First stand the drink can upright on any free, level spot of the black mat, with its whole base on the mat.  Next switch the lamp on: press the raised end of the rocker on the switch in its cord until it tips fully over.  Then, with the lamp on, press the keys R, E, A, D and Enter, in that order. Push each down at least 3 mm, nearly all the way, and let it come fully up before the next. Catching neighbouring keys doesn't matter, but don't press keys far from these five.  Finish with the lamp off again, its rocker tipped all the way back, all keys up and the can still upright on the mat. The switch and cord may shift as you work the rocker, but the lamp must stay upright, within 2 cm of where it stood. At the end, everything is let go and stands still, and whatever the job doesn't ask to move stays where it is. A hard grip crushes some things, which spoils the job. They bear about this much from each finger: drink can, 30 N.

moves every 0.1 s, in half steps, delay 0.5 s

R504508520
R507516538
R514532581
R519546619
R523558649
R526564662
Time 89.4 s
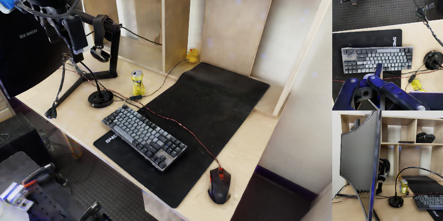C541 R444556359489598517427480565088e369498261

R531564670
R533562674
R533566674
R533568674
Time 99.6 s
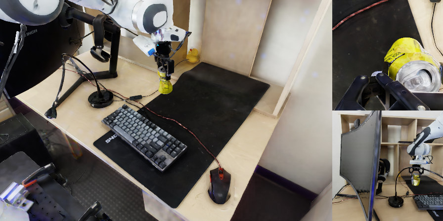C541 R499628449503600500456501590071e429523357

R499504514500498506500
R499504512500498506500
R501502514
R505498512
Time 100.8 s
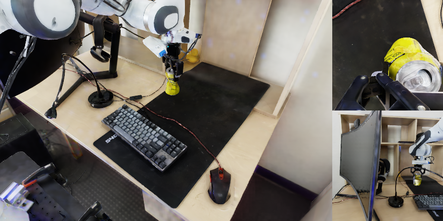C541 R506629450500600500455500589071e434529359

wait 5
R498518498
R498534498
R500548500
R502554504
R507546508
R507536510
R507524510
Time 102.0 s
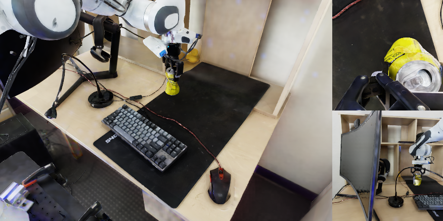C541 R506630449500600500455500589071e434530359

R507518512
R507512512
R507508512
R507506512
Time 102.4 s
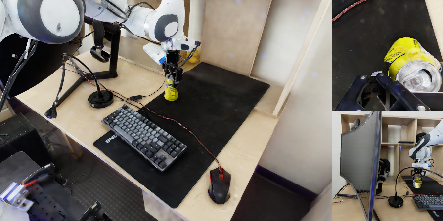C541 R505637448499600498455501589071e435532359

R507506512
R505504508
R502504506
R500504502
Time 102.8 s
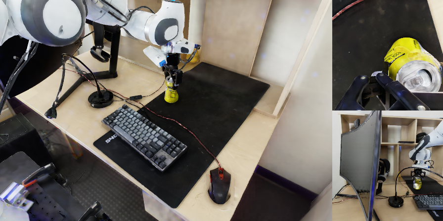C541 R505639448499600498455501589071e435533360

R500504500
R500504500
R500504500
R500504500500500500517
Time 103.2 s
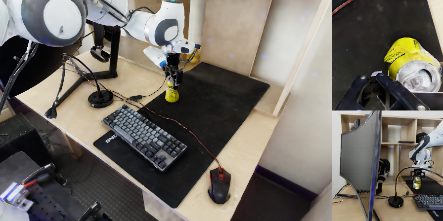C541 R506640449500600500455500589071e435533360

R500504500500500500517
R500504500500500500515
R500496500500500500506
R500490500
R500486500
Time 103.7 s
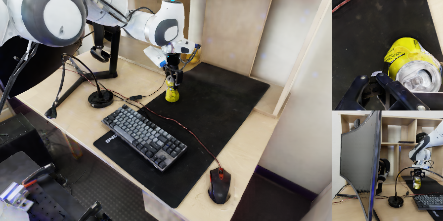C541 R506640450500600500455500589072e435534360

R500488500
R500488500
R498490498
R498492498
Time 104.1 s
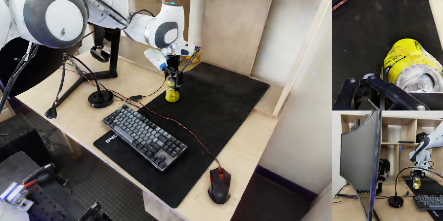C541 R506642449500600500455500589088e436534360

R498496496
R496478494
R496460494
R493432492
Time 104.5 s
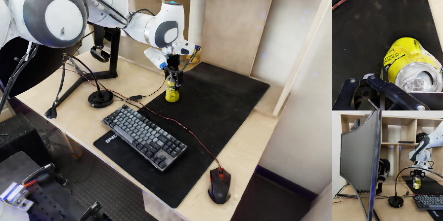C541 R506641450500600501455500589088e436534360

R489410493
R481420489496492502460
R471440486496486502460
R463468485496472500460
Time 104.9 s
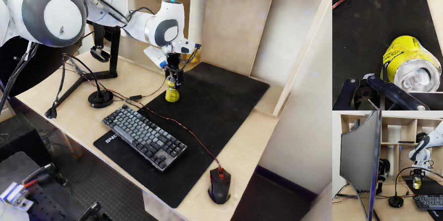C541 R506639450501600501455499589088e435533360

R458490481496462500460
R444502476494446498460
R436504473496434496460
R428504471498426494460
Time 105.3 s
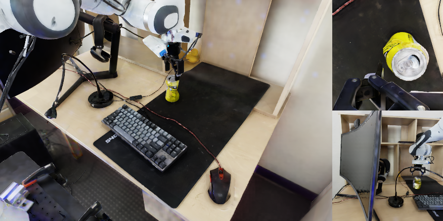C541 R506627451500600502453499588081e434528358

R423504470498422494461
R423508466498420494471
R427512465500418494480
R433522465500422494489
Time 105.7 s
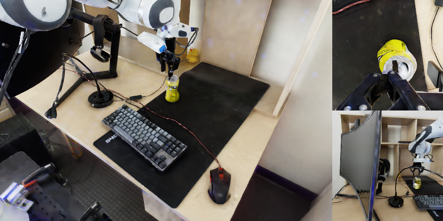C541 R499624450498600501436497577043e432523356

R439530467499426492500
R443540468499430492500
R446548472501432492500
R448554474502432494500
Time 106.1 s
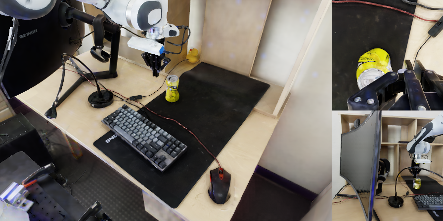C541 R486626449497600500412497547006e428517353

R450558476502432494500
R458550479502434494500
R467542482502436494500
R475538490502452494500
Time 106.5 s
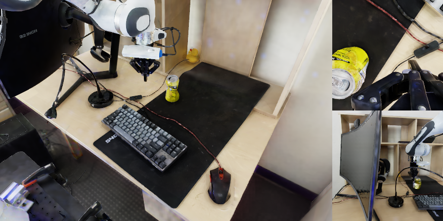C541 R476630446497600500401497511000e426513351

R482538497502466494500
R489544511504480494500
R492550523504488494500
R498550526502494494500
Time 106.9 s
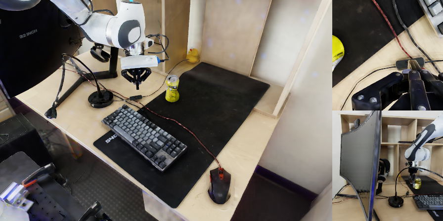C541 R466639443497600499403497477000e426512350

R502546528502496494500
R508536529502496494500
R512528531502498494500
R514526531502498494500
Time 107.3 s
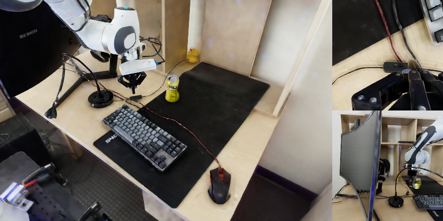C541 R462644442498600499408497462000e426513351

R512526529502498494500
R512522525502498494500
R512518521502500494500
R513514519501500492500
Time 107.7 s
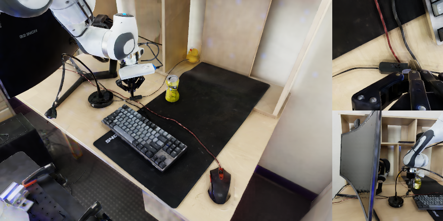C541 R460649443497600499408497460000e427516353

R513512517501500492500
R513510517501500492500
R513510517501500492500
R513510513
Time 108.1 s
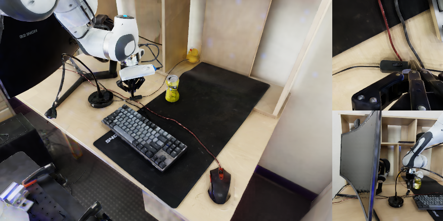C541 R460651445497600499408497460000e427518354

R509510509
R506506506
R504502502
hold
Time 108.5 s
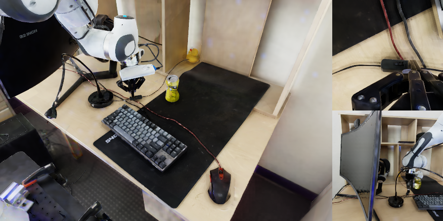C541 R460651446498600499409498460000e427518355

hold
hold
hold
hold
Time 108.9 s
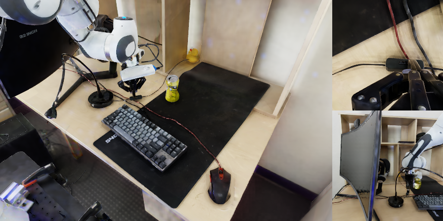C541 R461653448500600500408500460000e427520356

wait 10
R496502498500502502500
R496506500500506502500
R496510500500508502500
R494514502500510502500
R492518507500508502500
R493524513500506502500
R491532517
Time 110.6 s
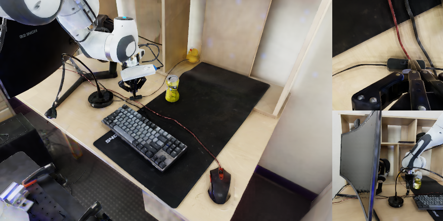C541 R462653448500600500408500460000e427520356

R494540521
R494550521
R496560520
R497558516
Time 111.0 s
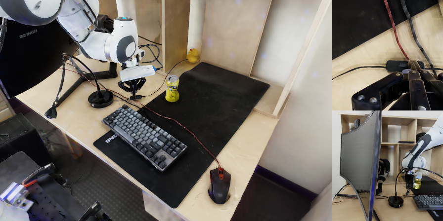C541 R461653447500600499407500463000e427520356

R501556512
R504552504
R506550498
R508528493
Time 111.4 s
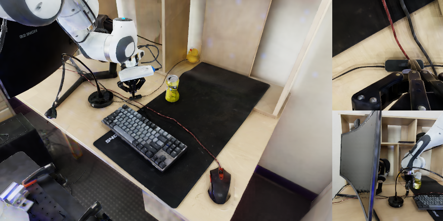C541 R460654449500600500407500464000e427521357

R508506493
R507474491
R507444489
R507428489
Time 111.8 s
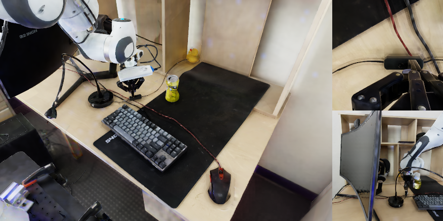C541 R459655451500600501407501464000e427522358

R503420490
R497440488
R491464489
R487486487498502506500
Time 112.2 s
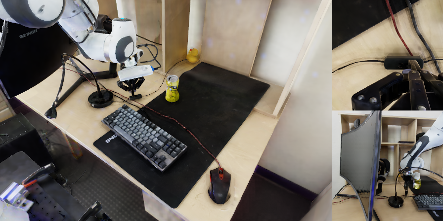C541 R460654451501600501407501464000e427521358

R485498487498502506500
R487500489498502506500
R487498491498502506500
R490494495
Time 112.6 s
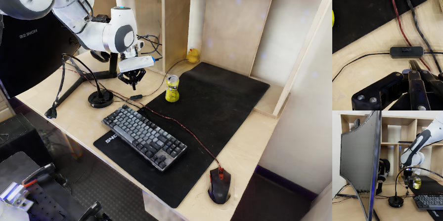C541 R462644451503600501407503464000e425517355

R494494494
R498494496
R500496496
hold
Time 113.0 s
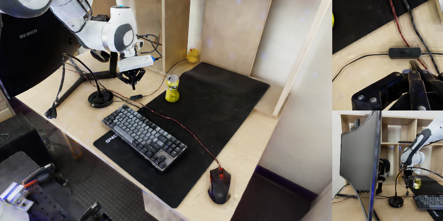C541 R461644450502600500407502464000e425516355

hold
hold
hold
hold
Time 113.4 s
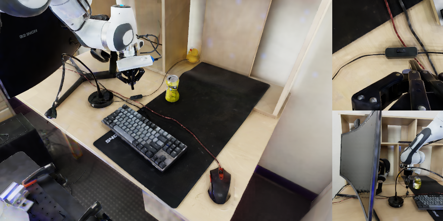C541 R460643450500600500406500466000e425516354

hold
R501500490496510500500
R500498478490518503500
R502494452482538503500
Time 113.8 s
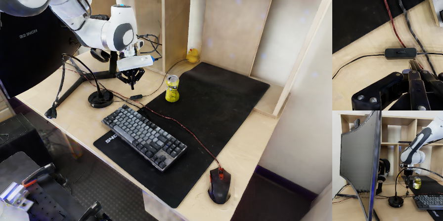C541 R460643450500600500406500465000e425516354

R505490431474556502500
R508486415468568502500
R505484409464574503500
R503484408464576501500
R503484410462578501500
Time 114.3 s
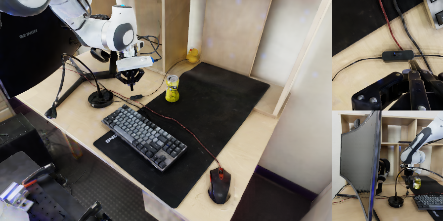C541 R460643447498600497405497469000e425515354

R503486410462578501500
R503486410462578501500
R504490425464574499500
R506492441464572499500
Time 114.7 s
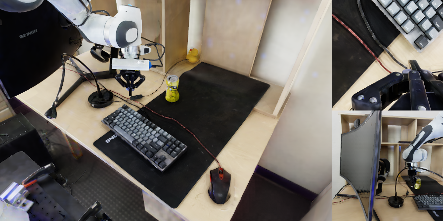C541 R460642434490598482400490501000e425514352

R505496460470560498500
R508500473476548498500
R512512473484532495500
R514522467490520495500
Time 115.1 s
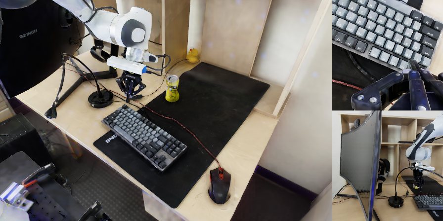C541 R459639419477592469409490540000e425513351

R513536463492512495500
R511544459494508494500
R511550465498506494500
R514554473499506492500
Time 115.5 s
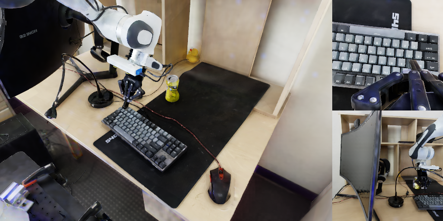C541 R458638411466587465423496564000e426513350

R515548485499504492500
R516544495501504492500
R516540503501502492500
R518540505501502492500
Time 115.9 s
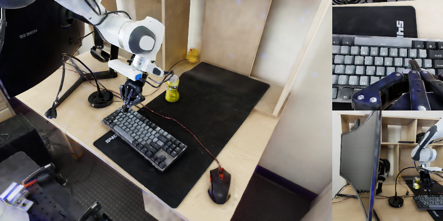C541 R458641405463585463426497567000e427513350

R519538507502502494500
R519538507502502494500
R519538507502502494500
R519538509502502494500
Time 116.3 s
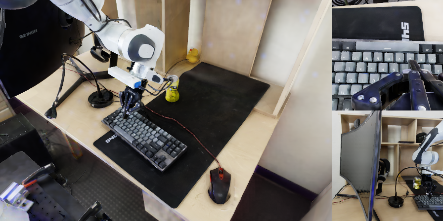C541 R458645402463585463427498568000e427513350

R519534509502502494500
R519528509502502494500
R519524509502502494500
R519520509502502494500
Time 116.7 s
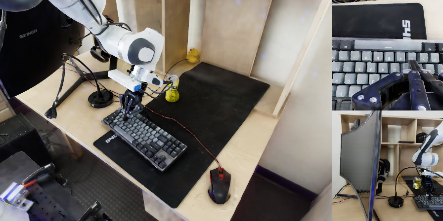C541 R458648401463585463427498568000e428514350

R519520511502502494500
R519520511502502494500
R517518509
R517516509
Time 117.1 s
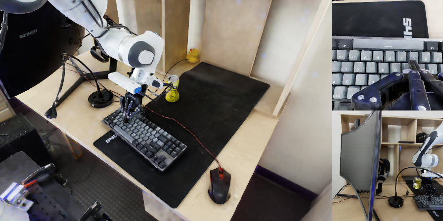C541 R458650401463585463427498568000e428515351

R515512509
R513512509
R513498509
R513482509
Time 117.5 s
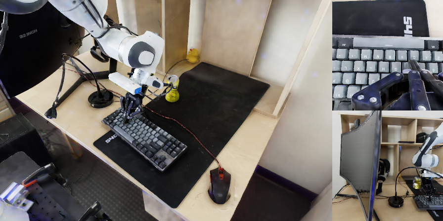C541 R458651401464586463427498569000e428515351

R513468507
R513452507
R509460507
R500472504
R492488499
R490498495
R490504495
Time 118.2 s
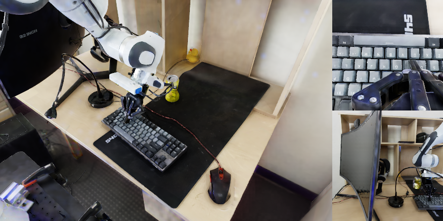C541 R459650402464586464428498569000e429515351

R490510495
R492512497
R494514498
R494514500
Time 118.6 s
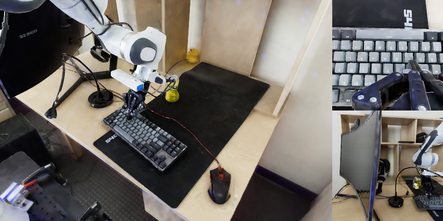C541 R461648404465587466428498569000e428515351

R494514500
R494514500
R494514500
R494514500
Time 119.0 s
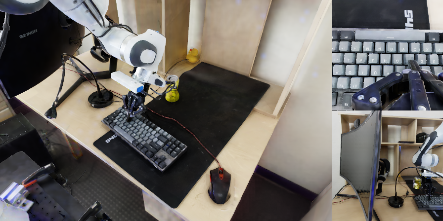C541 R461650403465587465428499569000e429515351

R494514500
R494514500
R494514500
R494514500
R494514500
R494498500
R494484500
R494468500
R494454498
R477462508
R455472517
R455486513494502500500
R462496507494502502500
R476502498494502502500
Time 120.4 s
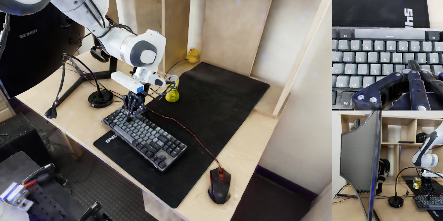C541 R461650404465587466428498569000e429516351

R483506493494502502500
R487510493494502502500
R490510495
R490512497
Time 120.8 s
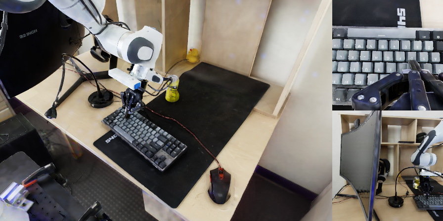C541 R458649407466588466427499569000e427515352

R492514499
R492514499
R492514499
R492514499
